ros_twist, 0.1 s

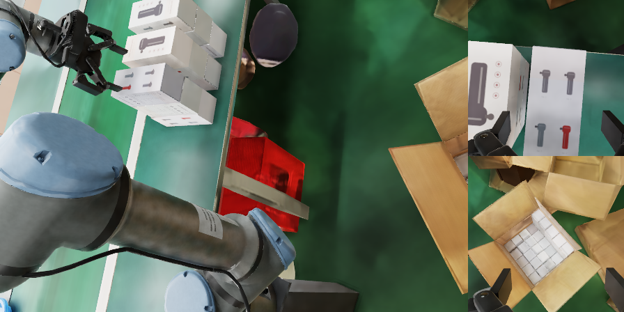R 368 -309 1148, 46 0 -89, 2 -100 1, 88. L 391 606 1001, 9 -24 -97, -95 -33 -1, 87. Camera 205 -175 1584, 10 57 -81, 34 -79 -51

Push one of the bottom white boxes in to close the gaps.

right_twist: {linear: {x: 0.000, y: 0.000, z: 0.000}, angular: {x: 0.00, y: 0.00, z: 0.00}}
right_gripper: {position: 0.088}
left_twist: {linear: {x: -0.159, y: 0.031, z: -0.014}, angular: {x: -0.08, y: -0.30, z: 1.28}}
left_gripper: {position: 0.088}
